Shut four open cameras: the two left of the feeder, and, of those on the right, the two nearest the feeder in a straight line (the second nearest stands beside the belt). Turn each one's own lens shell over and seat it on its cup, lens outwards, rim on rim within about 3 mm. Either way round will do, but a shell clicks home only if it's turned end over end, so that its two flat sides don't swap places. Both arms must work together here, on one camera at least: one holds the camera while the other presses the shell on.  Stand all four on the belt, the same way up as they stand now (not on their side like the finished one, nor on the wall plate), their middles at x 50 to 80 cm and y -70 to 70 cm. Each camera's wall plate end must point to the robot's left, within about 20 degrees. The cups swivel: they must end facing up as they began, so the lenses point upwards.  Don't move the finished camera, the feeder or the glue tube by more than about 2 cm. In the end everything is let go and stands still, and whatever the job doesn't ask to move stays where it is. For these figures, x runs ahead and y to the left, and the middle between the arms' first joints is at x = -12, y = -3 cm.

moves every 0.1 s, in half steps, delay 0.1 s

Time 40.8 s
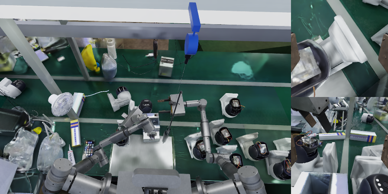C557 R525766409401510495495493600077e603774324 L464782389460585534568502573078e427770335

L488498464476568494500
L486500463476568494500
L486500463475570493500
L487500466476568496500
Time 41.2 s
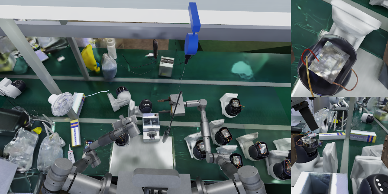C557 R525766409401510495495493600077e603774324 L462781381483593533596508528078e415773334

L487500466476566496500
L491500472480550496500
L492500479486536496500
L494508489495520498500
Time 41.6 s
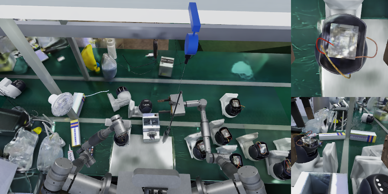C557 R525766409401510495495493600077e603774324 L460781375497597523599506487078e406773333

L496516494498506499500
L497516497
L499510497
L501506498
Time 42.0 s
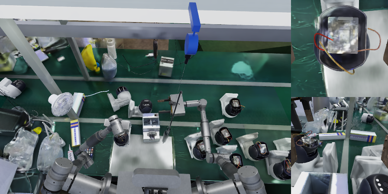C557 R525766409401510495495493600077e603774324 L460784374499598522599505485078e404774332

L501506498
L500504500
hold
hold
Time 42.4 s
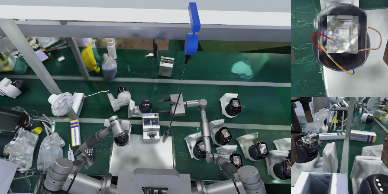C557 R525766409401510495495493600077e603774324 L460784374499598522599505485078e403775331

hold
R483502499 L501514507
R468504499 L502526514498500499500
R461504498 L504542521495500498500
R457506498 L505554528495500498500
R472504499 L502554525495500498500
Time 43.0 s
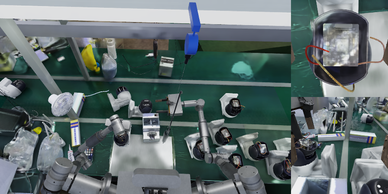C557 R519766410401510496495493600077e601774324 L461792379500598520599503484078e400775329

R486500498 L501548518
R492500499 L499540506
R494500499 L499534497
L498524495
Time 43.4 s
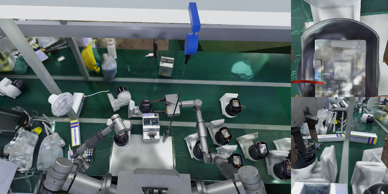C557 R517766409401510496495493600077e599773323 L462801380501598518599502484078e398776326

L497514497
L498506499500500500487
L500502500500500500487
L500500500500500500493
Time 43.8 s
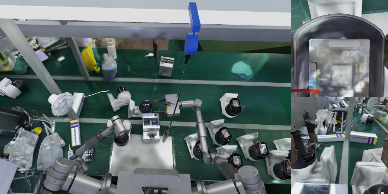C557 R517766409401510496495493600077e599773323 L461802380501598518599501484073e397777325

L500500500500500500493
L500500500500500500493
L501486503
L502472505
L504448511
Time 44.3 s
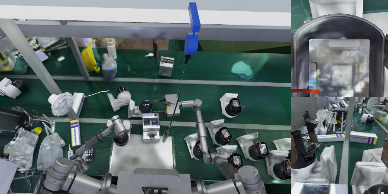C557 R516766409401510496495493600077e599773323 L460801381500598518599502484073e398776327

L506430516
L513438521503486499490
L521454522503472499490e558490526
L532464525504452500490e581492521
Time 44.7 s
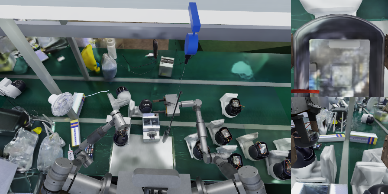C557 R516766409401510496495493600077e599773323 L462789384499598519600502495073e407773334

L543468532507436499490
L548466535507432499490
L549464537506430501490
L551464538506426501504
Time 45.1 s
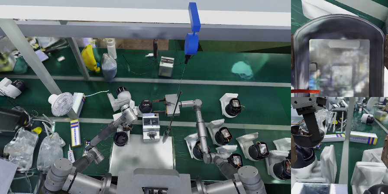C557 R516766409401510496495493600077e599773323 L471782392488597520589502545073e424768339

L550462535507428499500
L550462535507428499490
L550462535506428501490
L550462535506428501490
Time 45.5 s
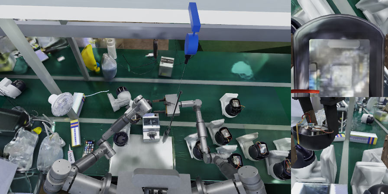C557 R516766409401510496495493600077e599773323 L480776399477596514551499586073e442758344

L549462537506428501490
L544466533506436501490
L540468529506446501490
L529476519504464500490e519448526
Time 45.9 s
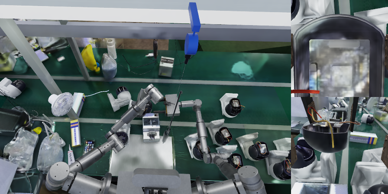C557 R516766409401510496495493600077e599773323 L489770406471596505504496600073e454746349

L518484513503478499490e504466521
L508494506500490500490
hold
hold
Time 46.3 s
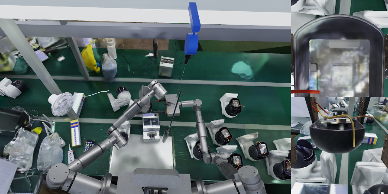C557 R516766409401510496495493600077e599773323 L492768407470595503494495600073e456740352

hold
hold
R484504497
R467510496
R457510494
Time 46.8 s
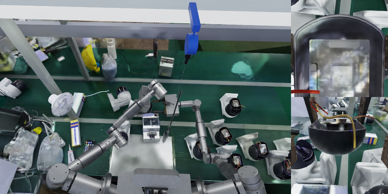C557 R513767409401510496495493600077e597773323 L492768407470595503494495600073e456740352

R454508495
R456506496
R460504497
R468502499
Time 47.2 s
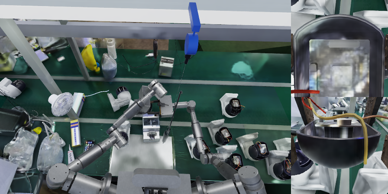C557 R504769408401510496495493600077e593773322 L492768407470595503494495600073e456740352

R470502498
R481502498
R490502498
R496500500500500500488
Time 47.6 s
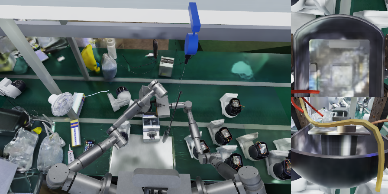C557 R500769408401510496495493600077e591772322 L492768407470595503494495600073e456740352

R497500501500500500488
R500500500500500500492
R500500500500500500493
R500500500500500500493
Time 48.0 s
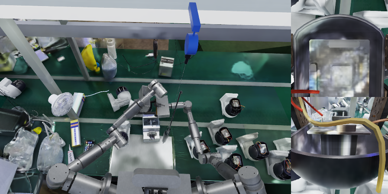C557 R500769408401510496495494600073e591772323 L491768407470595503494495600073e456740352

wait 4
L500500500500500500514
L500500500500500500506
hold
hold
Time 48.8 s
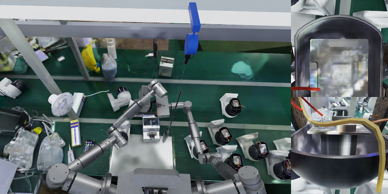C557 R500770408401511496495494600073e591772323 L491768407470595503494495600079e456740352

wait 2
L503484497
L508470497
L519442497502504501500
L523422497502506501500
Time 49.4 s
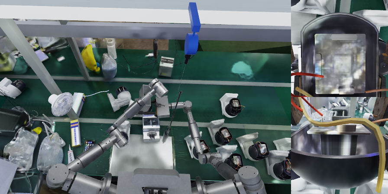C557 R500770408401511496495494600073e591772323 L493762407470595504495495600079e457737353

R500500500491500500490 L517438497501526498500
R500500500480502500490 L508464497499546497500
R500500500460504497490 L498486495499568497500e462522512
R500502500440506497490 L494494495501584498500e446536513
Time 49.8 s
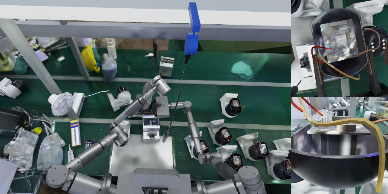C557 R500770408401511496497511599073e591772322 L496752406475596513529495595079e456734355

R500500500425508497490 L489500495501590498500
R500498500414508497490 L492500494499592497500
R500500500412508496490 L492500494499592497500
R500500500410508495490 L492500494499592497500
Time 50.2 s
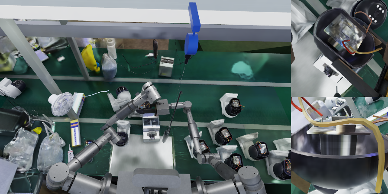C557 R500770408401510496504567574073e589772322 L495751405492597525584494554079e444741357

R500500500410510495490 L490500493502592501500
R500500500412510496490 L490498493505592502500
R500500500411508498490 L490502493515590507500
R500500500409508497490 L488506497526586511500
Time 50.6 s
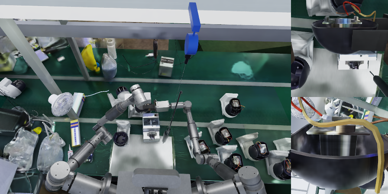C557 R500770408401510496510599514073e587771322 L494750404509595530599495486079e430745359

R498500499410510495490 L486510496531586514500
R498500499410510495490 L486510496533586515500e418526492
R500500500409508497490 L487510494533584515500e416524487
R500498500411508498490 L489510495533584515500
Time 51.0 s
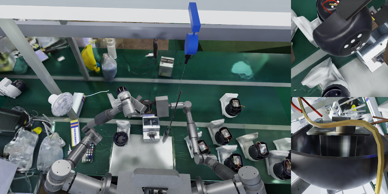C557 R500770408401511496511584446073e584771321 L492751403524588542569515429079e412749359

R500498500423508496490 L489510495533582515500
R500500500432508496490 L487508494531578514500
R500500500452504499490 L489508495522560510500
R500500500474502499490 L492508499516542507500
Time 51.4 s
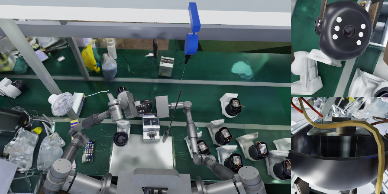C557 R500770408401511496509547412073e583770321 L490752402540581542519538409079e396751356

R500498500489502500490 L500512504509522504500
L506520507502508501500
L506514507
L503508503
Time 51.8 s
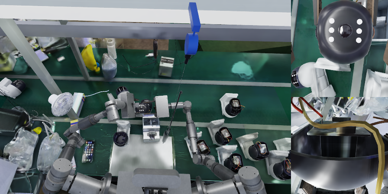C557 R499770408401510496508542410073e582770321 L491755402543580541509542409079e391752354

L503506503
L503506503
hold
hold
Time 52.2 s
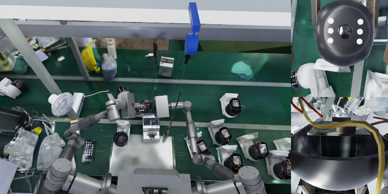C557 R499770408401510496508542410073e582770321 L492756403544580541508541409079e390752354

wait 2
L497516501
L497532503499502502500
L499540506497504501500
L505538509
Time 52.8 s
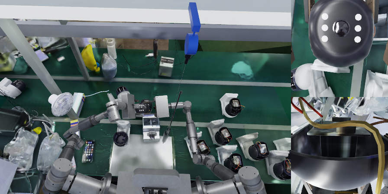C557 R499770408401510496508542410073e582770321 L492761404544581540507541409079e389754352

L509534510
L511528509
L508518506
L505508504
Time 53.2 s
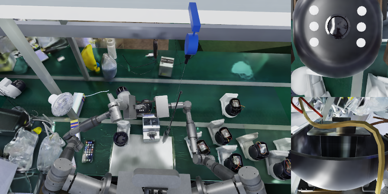C557 R499770408401510496508542410073e582770321 L493767405544581539507541409079e389755350

L501504503499500502487
L500502500499500502487
L503500499500500500493
L500500500500500500493
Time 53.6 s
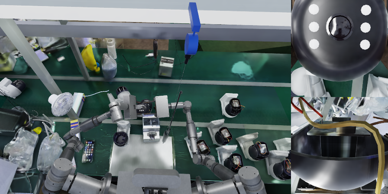C557 R499770408401511496508542410073e582770321 L494767406544581539507541409073e389756350

L500500500500500500493
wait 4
R500500500500500500514
R500500500500500500505
hold
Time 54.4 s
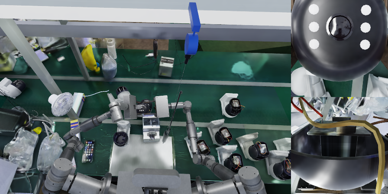C557 R499770408401510496508542410078e582770321 L494767406544581539507541409073e389756350

hold
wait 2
R517498501
R534498502
R571494503
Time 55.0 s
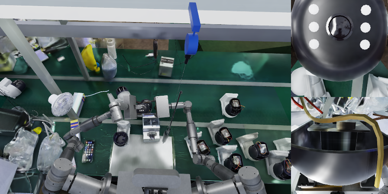C557 R502769407401510495508543410078e584770321 L494767406544581539507541409073e389756350

R603490504
R610490508 L494502495496494498490
R607492506504500500500 L488504488493486497490
R576494506526498501500 L473510473485468495490
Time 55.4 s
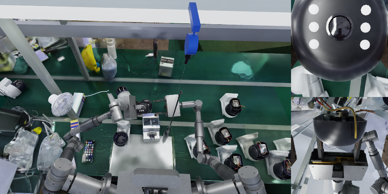C557 R523767408401510495509543410078e591772322 L492768405542582539512538408073e390757349

R546496505548496501500 L461514461476454494490
R533496504571494503500 L452518450469444491490
R528496501586492503500 L446520445465436489490
R530496502591490503500 L443522442465432489504
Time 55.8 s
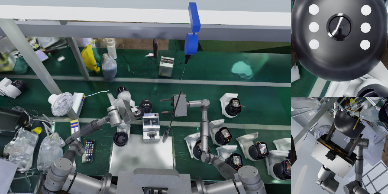C557 R531766409401510496510582444078e597773324 L482771395532588536552516416073e393763344

R531496503592490504500 L444522440465432491500
R530496502594492505500 L444524438463432490490
R530496502594492505500 L444522440465432489490e538548445
R530498502593490502500 L445522442467436490490e537546442
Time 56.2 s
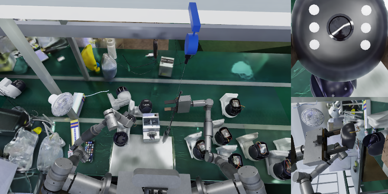C557 R538765410401509496509599513078e603773325 L470776383522594526588493452073e398771335

R530496502593490502500 L449522442467438490490
R530496502594490505500 L463538455475456491490
R530496502594492505500 L476552465485474495490
R530496502594492505500 L486550478492486499490
